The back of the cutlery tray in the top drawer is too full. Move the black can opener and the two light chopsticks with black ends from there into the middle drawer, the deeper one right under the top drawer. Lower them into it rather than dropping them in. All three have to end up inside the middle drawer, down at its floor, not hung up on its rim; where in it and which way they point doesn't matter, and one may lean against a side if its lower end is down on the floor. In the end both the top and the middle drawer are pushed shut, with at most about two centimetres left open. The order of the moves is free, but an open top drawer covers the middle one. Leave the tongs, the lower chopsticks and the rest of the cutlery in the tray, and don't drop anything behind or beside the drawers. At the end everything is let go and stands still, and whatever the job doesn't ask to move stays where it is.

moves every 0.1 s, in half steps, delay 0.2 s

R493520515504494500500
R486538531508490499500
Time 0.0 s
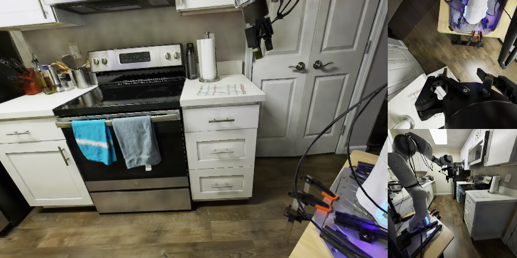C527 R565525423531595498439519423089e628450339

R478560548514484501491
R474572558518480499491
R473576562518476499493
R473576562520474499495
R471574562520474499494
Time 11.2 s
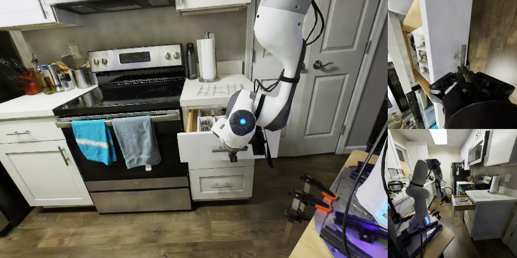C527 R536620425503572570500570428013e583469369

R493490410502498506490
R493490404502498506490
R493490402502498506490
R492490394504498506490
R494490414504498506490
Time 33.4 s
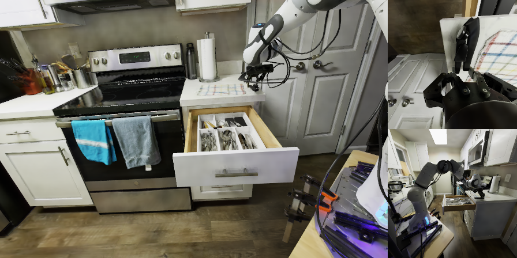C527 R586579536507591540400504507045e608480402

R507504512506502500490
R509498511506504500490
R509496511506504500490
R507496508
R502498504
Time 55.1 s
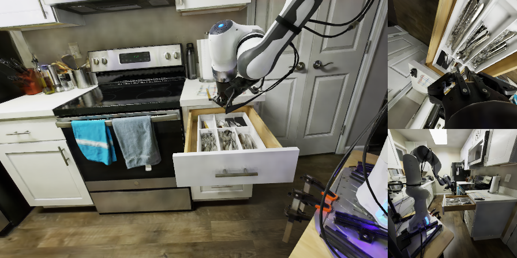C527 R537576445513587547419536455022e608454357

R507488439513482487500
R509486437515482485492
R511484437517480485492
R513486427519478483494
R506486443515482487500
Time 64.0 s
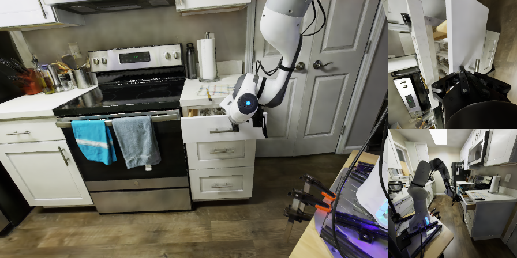C527 R547607476501556583496583444000e589472382

R491526589496494494500
R491526593496494496500
R491526591498494496500
R492526575496494496500
R491528571496494494500
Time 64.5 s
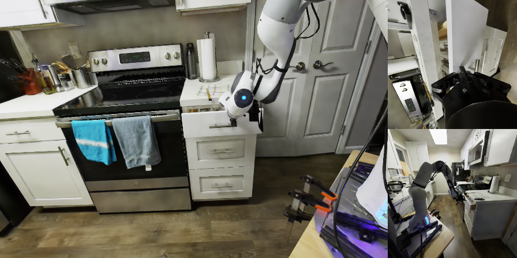C527 R547607491502556583496583444000e589477388

R491528563496494494500
R492526557496494494500
R492526549496494496500
R493526543496496496500
R493526537496496496500
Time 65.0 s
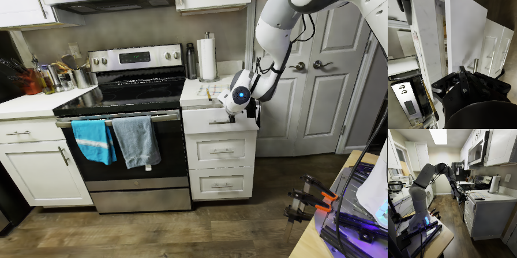C527 R547607502501556583497583444000e589482393

R495524535496496494500
R494524529496496494500
R496524528496496494500
R496524528494496496500
R496524526494498496500
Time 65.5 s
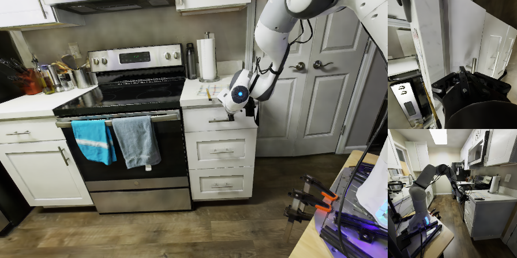C527 R547607507501555583497583445000e589484395

R498524522494498496500
R497524516496498496500
R497524510496498496500
R497524508496498496500
R497522508496498496500
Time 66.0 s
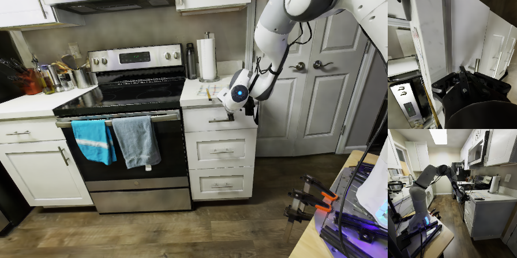C527 R547607509501556583497583444000e589486397

R497522508496498496500
R497520508496498496500
R497514508
R497506508
R499498508
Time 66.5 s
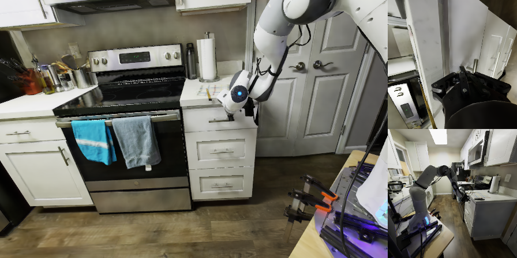C527 R547610509501558582498582442000e588487398

R499494508
R501492508
R501492508
R501492508
R501492508
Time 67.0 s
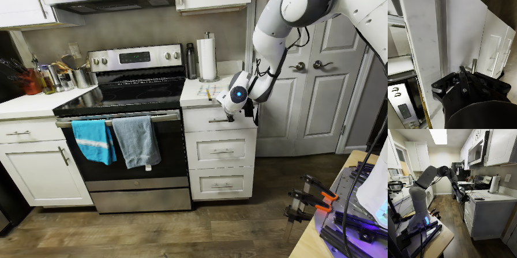C527 R546611509501558581499581442000e587488398

R501492508
R501492508
R501492508
R494490478
R488486451
R487484439
R485488411
R490490390500502500500
R493492374
R500490390498504502500
R501514410494506502514
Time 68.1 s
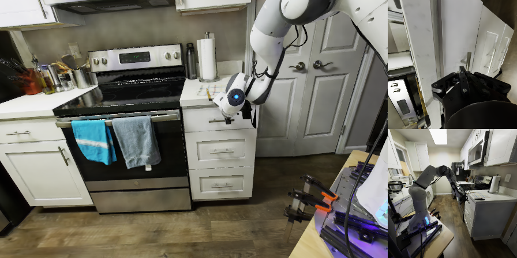C527 R542611504500558582501582442000e585487395

R503540430488506503510
R502566442486506503508
R503558454488504501500
R497574466486502501509
R493582481484502503509
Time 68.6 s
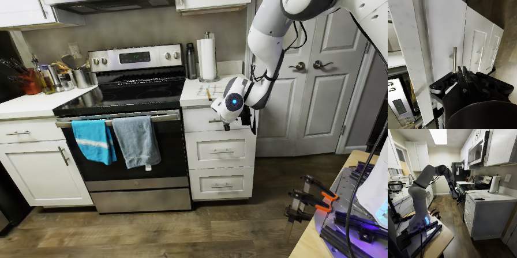C527 R539617492501561579500579439010e583486392

R487594489480500503507
R487582493482500503500
R486588495482500503509
R482592495480500503509
R478600496478500502507
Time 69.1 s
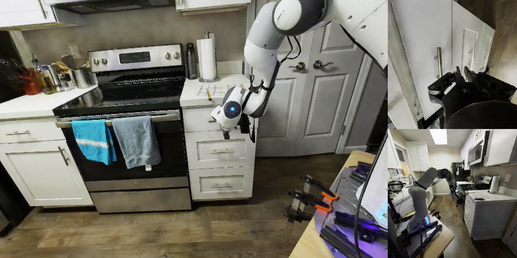C527 R538629491502566575500575434019e581493396

R481584493482500501500
R482586497482498503506
R480590501482498503506
R480596505482498503505
R482576503486500503500
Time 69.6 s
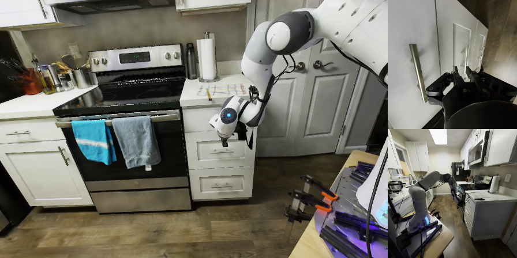C527 R536645492502573568500568427032e580507403

R485578513488500505500
R486578523490500505500
R486576529492500505500
R488574533492500505500
R488568531494500504500
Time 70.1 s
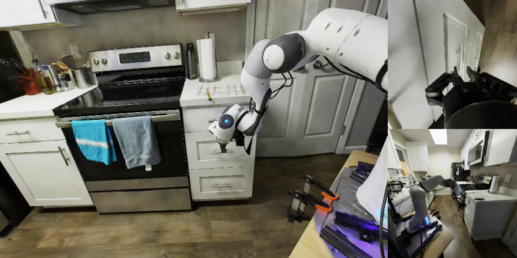C527 R535658496502577564500564423035e581519407

R488558527494500504500
R488548521494500506500
R489532513496500506500
R489526509496500506500
R490520507496500504500
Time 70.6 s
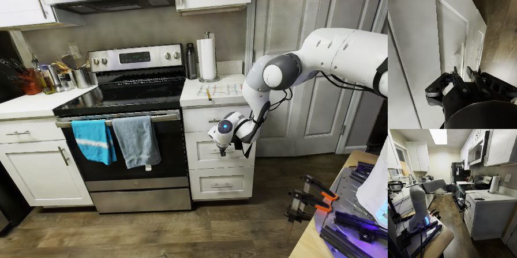C527 R535669503503578563501563422035e583533410

R490520505494500504500
R492520503494502504500
R494522502494502504500
R496522502496502504500
R496518500496502504500
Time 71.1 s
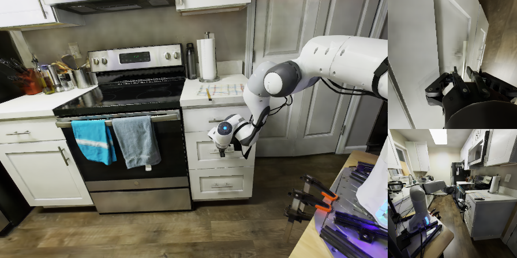C527 R534673506502578563501563422035e585540411

R496512496496502504500
R496508494494502504500
R495504492494502504500
R495502492494502504500
R497502492494502502466
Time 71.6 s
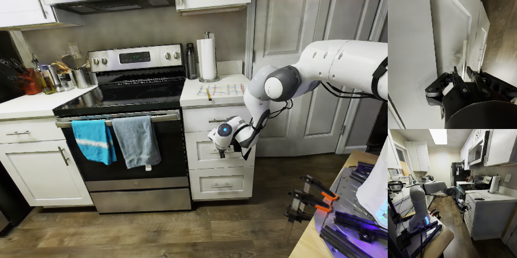C527 R534675507501577563501563423034e586544411

R499502492496502502466
R501502492496502502468
R502502494498502500478
R502494500500500500488
R502494500500500500488
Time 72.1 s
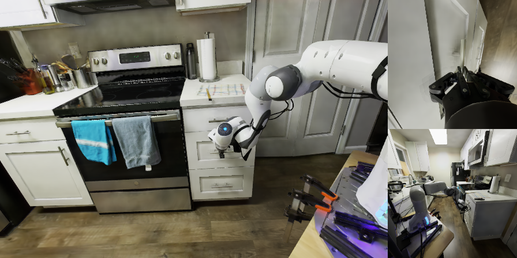C527 R534676506500579561499561421013e587544412

R502496500502500500488
R502496500
R502496500
R502496500
R502496500
R502496500
R502496500
R502496500
R502496500
R502496500
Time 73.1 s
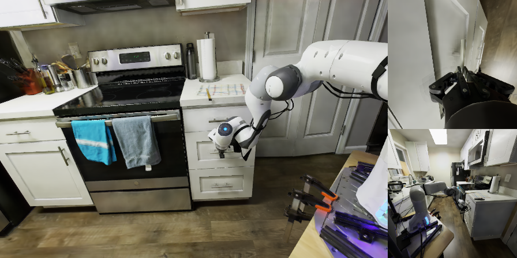C527 R534676506500579561499561421013e587544412

R502496500
R502496500
R502496500
R502496500
R502496500
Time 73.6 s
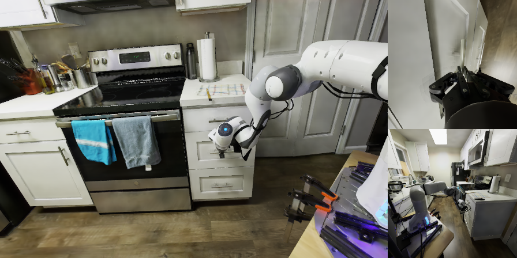C527 R534676506500579562499562421013e587544412

R502496500
R502496500
R502496500
R502496476
R500496450
R500496422
R501496402
